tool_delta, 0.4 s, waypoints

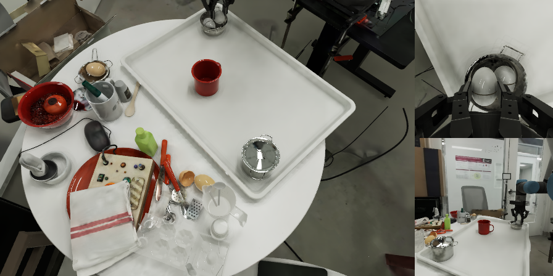R 33 666 837, 0 100 0, -93 0 -37, 36. Camera 739, -1 89 45, 100 1 0

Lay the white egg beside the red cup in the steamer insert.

R501500498500500500511
